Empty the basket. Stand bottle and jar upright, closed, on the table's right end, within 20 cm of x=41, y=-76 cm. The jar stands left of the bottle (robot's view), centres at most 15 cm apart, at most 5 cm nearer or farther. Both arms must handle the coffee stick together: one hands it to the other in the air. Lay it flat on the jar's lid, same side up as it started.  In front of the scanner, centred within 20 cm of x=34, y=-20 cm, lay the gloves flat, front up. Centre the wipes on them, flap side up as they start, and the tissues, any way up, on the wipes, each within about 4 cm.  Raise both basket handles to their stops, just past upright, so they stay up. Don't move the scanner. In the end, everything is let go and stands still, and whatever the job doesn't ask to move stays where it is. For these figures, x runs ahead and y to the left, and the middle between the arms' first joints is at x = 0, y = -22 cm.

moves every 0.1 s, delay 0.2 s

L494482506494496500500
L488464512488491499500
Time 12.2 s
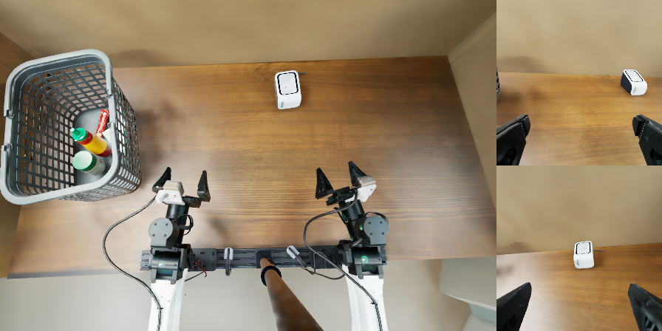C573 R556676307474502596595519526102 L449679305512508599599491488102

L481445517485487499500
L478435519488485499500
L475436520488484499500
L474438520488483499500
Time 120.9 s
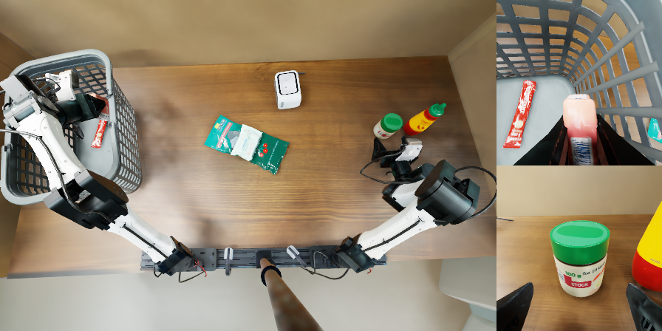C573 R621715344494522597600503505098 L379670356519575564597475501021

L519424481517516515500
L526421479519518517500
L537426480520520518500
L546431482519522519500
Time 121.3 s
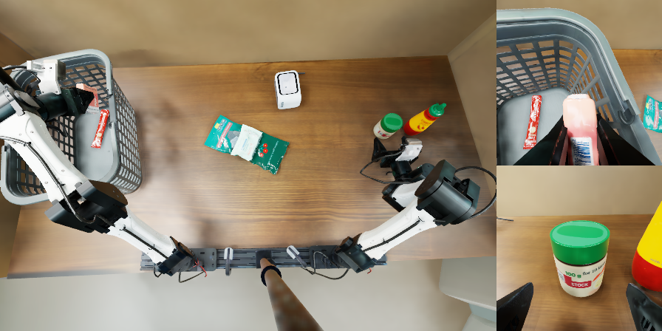C573 R621715344494522597600503505098 L382651352520568570598487485021

L553448485516522517500
L557467489513523514500
L550480492510520511500
L547491492509518510500
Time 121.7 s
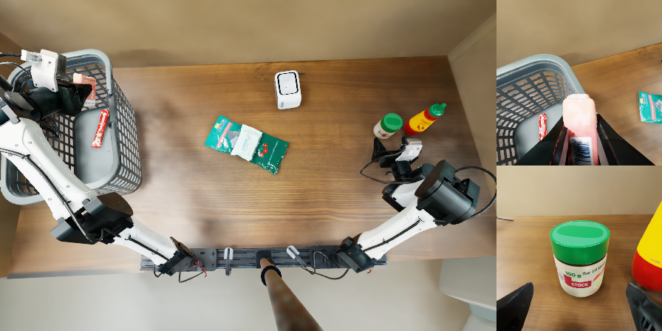C573 R621715344494522597600503505098 L392637349523562576595504468021

L547496492509518511500
L546496490509517510500
L546497489509518510500
L545502489509518510500
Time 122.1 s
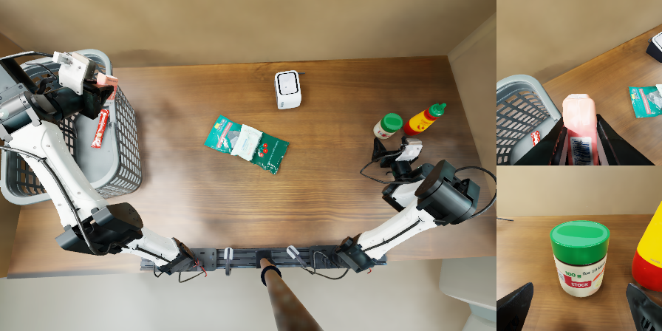C573 R621715344494522597600503505098 L407639349532559574586516451021

L542504489509517510500
L542507489509517510500
L543508488509518510500
L541507488508517509500
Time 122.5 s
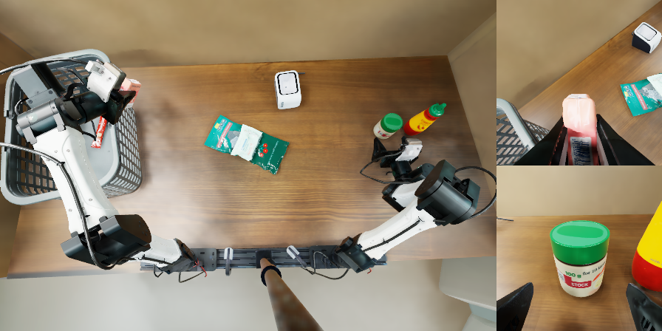C573 R621715344494522597600503505098 L419644349538558572575526439021

L541509489509517510500
L540510489510517510500
L538510488509516510500
L538511488508516510500
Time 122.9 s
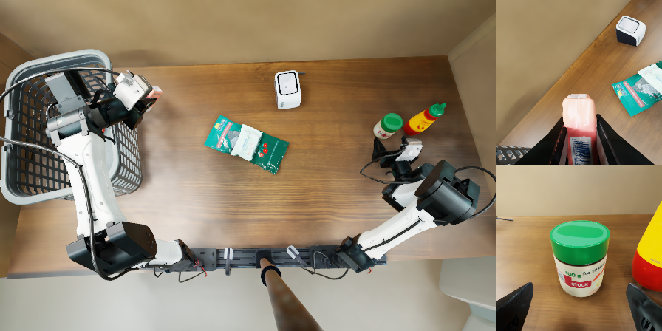C573 R621715344494522597600503505098 L430650349544558568563534430021

L538513489509517510500
L535512489508516510500
L534514489508515511500
L535514489509516511500
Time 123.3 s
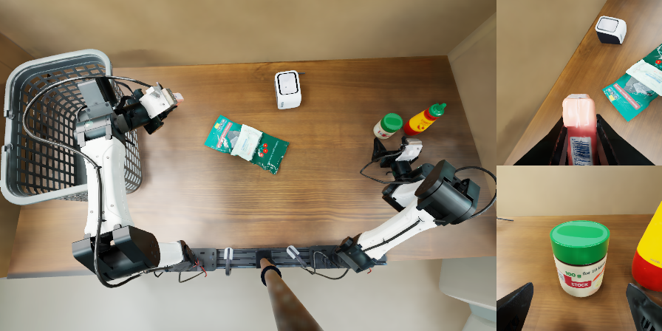C573 R621715344494522597600503505098 L442657348551558563548542423021

L532513489509515511500
L532514489509515511500
L533515490509515511500
L532514490509514510500
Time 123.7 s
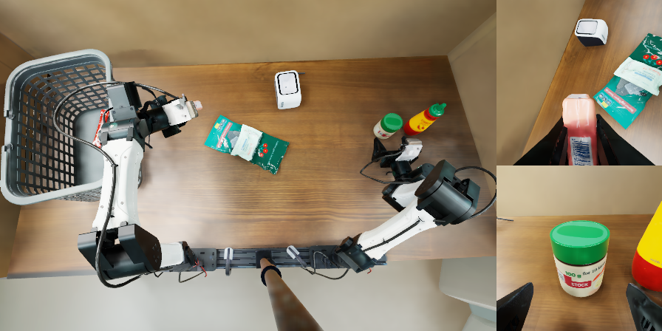C573 R621715344494522597600503505098 L453664347556560558531550419021

L531515490509515511500
L532517490508515511500
L530517491508514510500
L530522492507515510500
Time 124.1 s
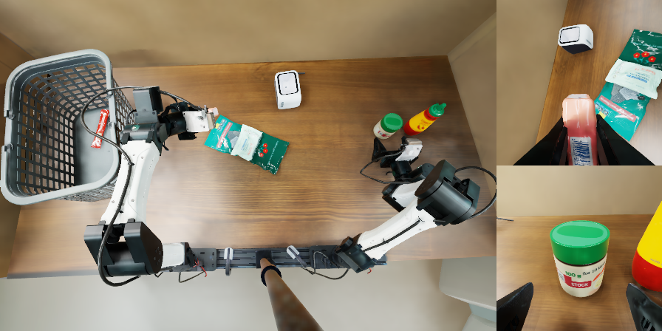C573 R621715344494522597600503505098 L466671345559561552511558419021

L530528492506515511500
L529529493505514510500
L529532493504514510500
L528532493505514510500
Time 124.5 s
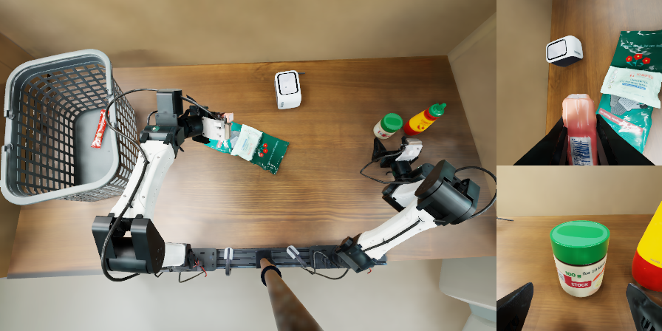C573 R621715344494522597600503505098 L476676345562563548495564423021

L529533493505514511500
L526537492505513510500
L523539493505512509500
L519540492503511508500
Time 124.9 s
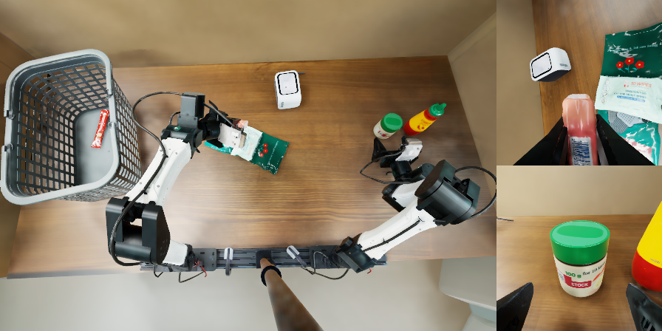C573 R621715344494522597600503505098 L486685344563566542478566428021

L513532492502509507500
L507527493502506505500
L503523495502504504500
L501524494501503503500
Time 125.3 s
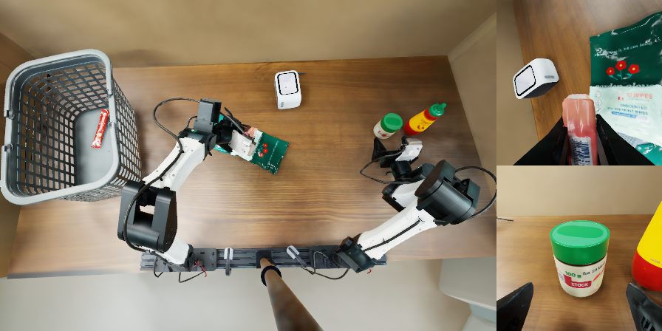C573 R621715344494522597600503505098 L493697344563568538466567434021

L501522493500502503500
L501519492499502502500
L501516493
L501514493
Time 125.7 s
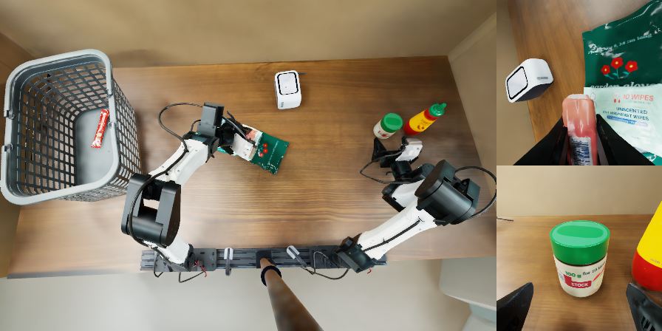C573 R621715344494522597600503505098 L494702344562569537465567435021

L500514493
L501514493
L501513493500502502500
L501510492500502502500
